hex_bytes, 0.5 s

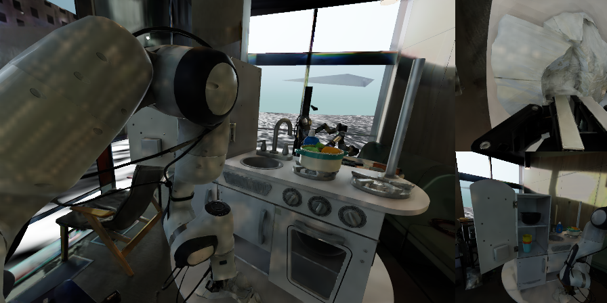R -1 601 503, 5 98 16, 56 -17 81, 11. Camera 660, 1 24 97, 100 -3 0

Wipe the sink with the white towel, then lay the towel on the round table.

8017F97FC800800800FFF
